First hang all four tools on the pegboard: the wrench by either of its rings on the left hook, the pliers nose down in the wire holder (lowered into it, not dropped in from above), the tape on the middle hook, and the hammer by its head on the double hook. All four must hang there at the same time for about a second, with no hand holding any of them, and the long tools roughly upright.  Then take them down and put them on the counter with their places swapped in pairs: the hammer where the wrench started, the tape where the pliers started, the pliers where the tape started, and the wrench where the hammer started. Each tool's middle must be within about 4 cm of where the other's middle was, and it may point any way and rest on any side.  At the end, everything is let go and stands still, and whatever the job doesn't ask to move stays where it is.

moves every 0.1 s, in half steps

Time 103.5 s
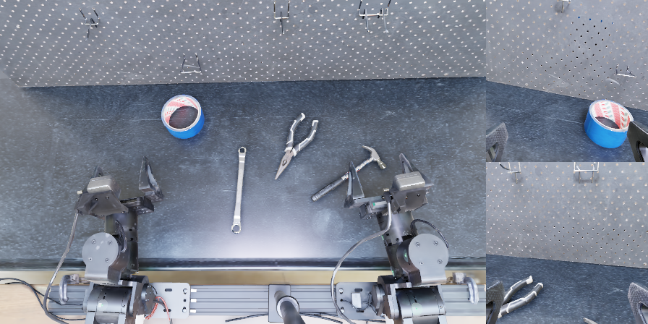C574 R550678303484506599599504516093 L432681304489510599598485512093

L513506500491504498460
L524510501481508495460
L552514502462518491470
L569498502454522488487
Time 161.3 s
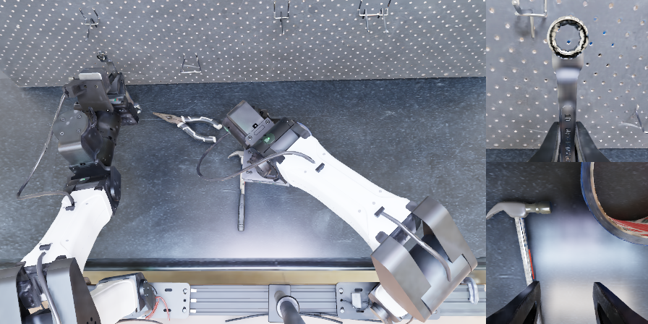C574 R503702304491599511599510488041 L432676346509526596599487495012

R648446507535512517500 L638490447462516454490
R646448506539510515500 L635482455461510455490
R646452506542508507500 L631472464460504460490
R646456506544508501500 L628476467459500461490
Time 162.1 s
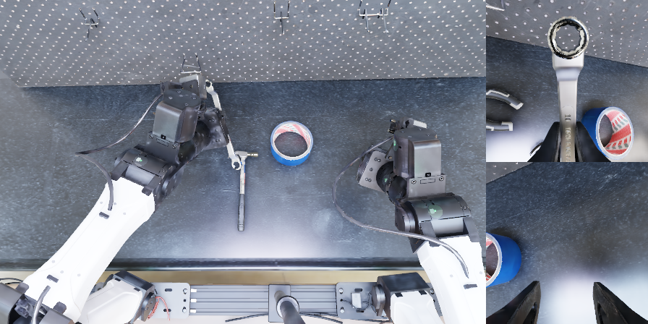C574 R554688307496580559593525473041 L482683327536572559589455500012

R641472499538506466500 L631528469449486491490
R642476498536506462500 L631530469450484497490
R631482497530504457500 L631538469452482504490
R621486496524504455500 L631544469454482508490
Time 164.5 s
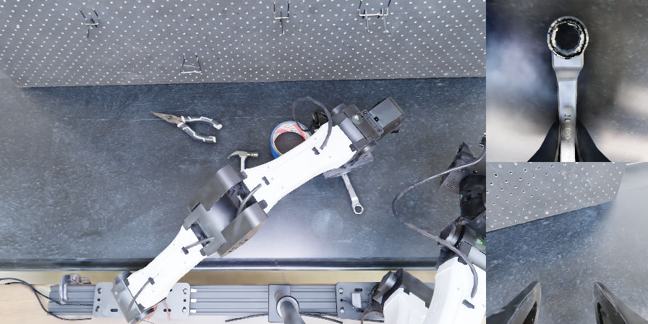C574 R596682308532551580593500463041 L541716311510599504594489531012

L496500502
hold
L497500500500500500531
L497498500500500500531
L496498499502500501521
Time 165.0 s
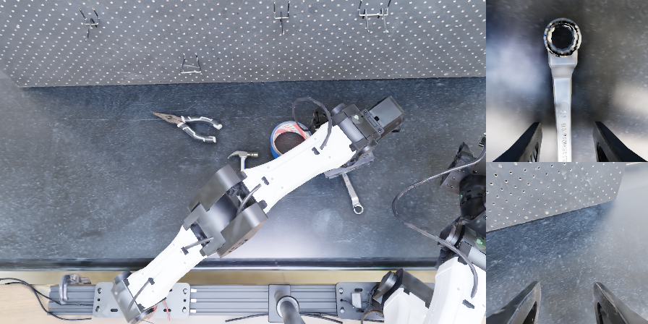C574 R596682308532551580593500463041 L542716312511599505594488531041

L495500496
L492484497
L491468498
L483436492
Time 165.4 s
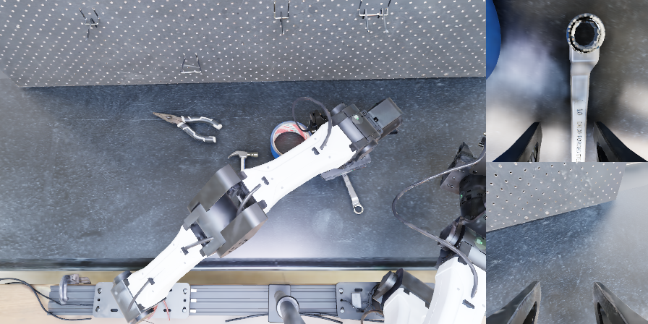C574 R596682308532551580593500463041 L538716310505600503595494532041

L489402492505500494500
L486384489507500488500
L482372487511500483500
L481390485509500484500
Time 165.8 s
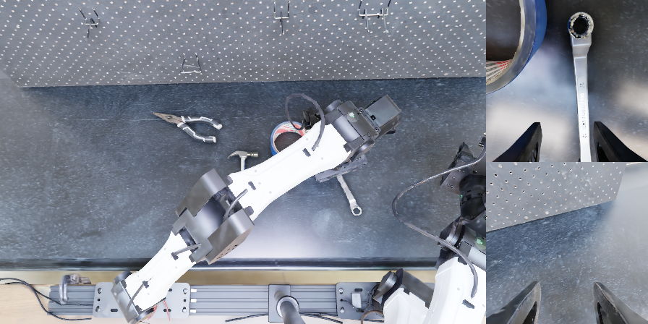C574 R596682308532551580593500463041 L534706307505600503595494532041

L481420485506500489500
L489452492503500492500
L495466496503500492500
L501466498503500492500
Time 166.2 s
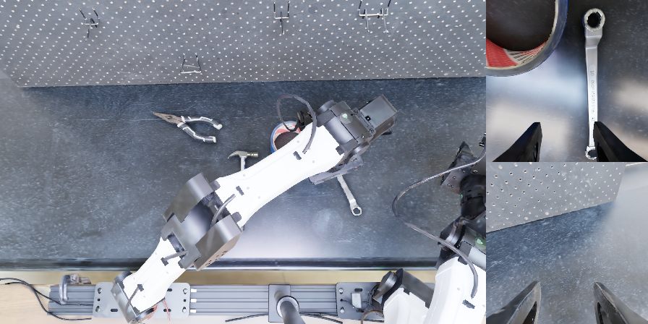C574 R596681309532551580593500463041 L531703305505600502595495532041

L504460501504500491500
L508458503506500489500
L508458503506500489500
L506462502504500491500
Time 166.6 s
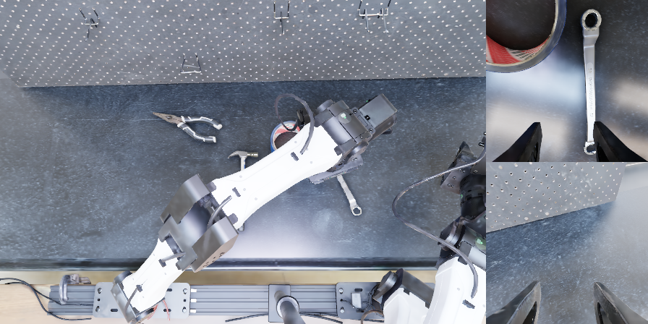C574 R596681309532551580593500463041 L532700305507600504594492532041

L504474501502500494500
L504490501
L506498499
L506498499
L504498501
L504498501
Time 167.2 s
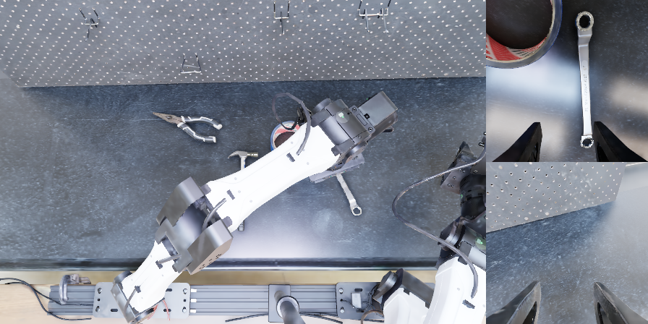C574 R596681309532551580593500463041 L532698305509599505594490532041

L504498501
hold
hold
L501506498
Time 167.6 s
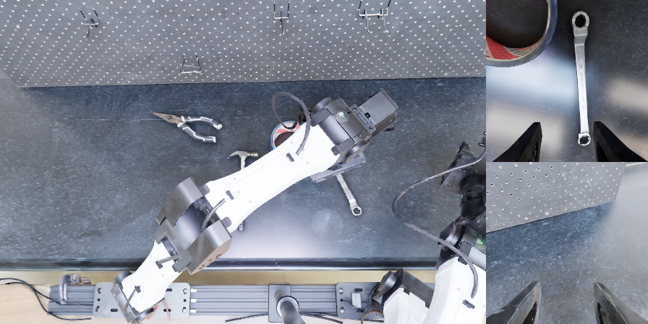C574 R596681309532551580593500463041 L532697306510599505594489532041

L498506499
L498506499
L498506499
L498506499
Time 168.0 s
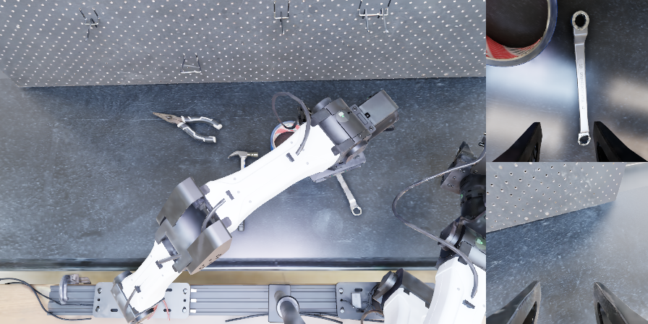C574 R596681309532551580593500463041 L532697306510599505594489532041

L498506499
L498506499
L498506499
L498506499
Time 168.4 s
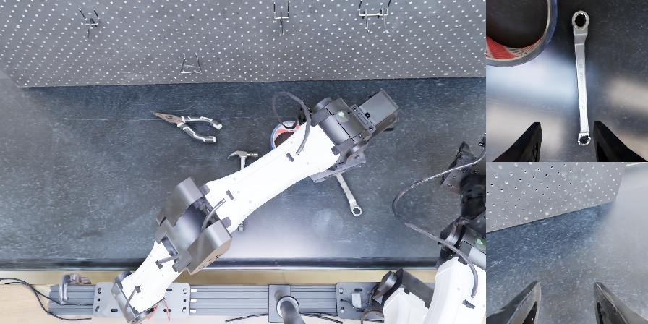C574 R596681309532551580593500463041 L532697306510599505594489532041

L498506499
L498506499
L498504499
L498506499
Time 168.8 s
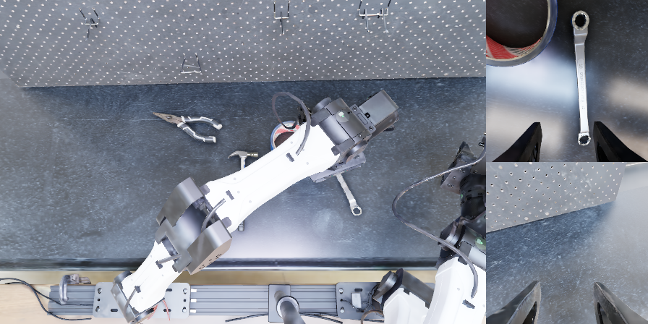C574 R596681309532551580593500463041 L532697306510599505594489532041

L500504500
L497504500
L499504502
L500504500
L500504500
L500504500
done
